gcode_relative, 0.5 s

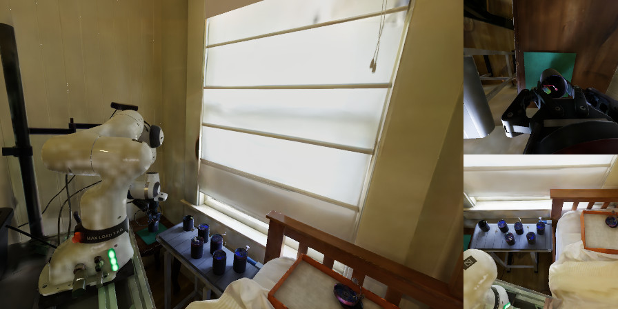R 260 552 -189, 0 1 -100, -27 96 1, 62. Camera -13 -613 556, 59 78 -22, 81 -58 7

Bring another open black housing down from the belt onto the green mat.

G91 G1 X0.1 Y0.3 Z-16.6 A0.0 B0.0 C0.0 S21.9
